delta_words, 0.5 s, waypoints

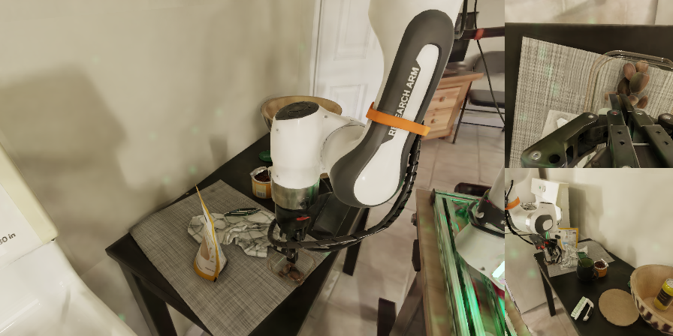R 68 503 416, 1 100 -2, -56 -1 -83, 6. Camera 542, -2 54 84, 100 4 0

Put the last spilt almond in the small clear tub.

R left 7 up 2 away 1 tipaway 1 close 6
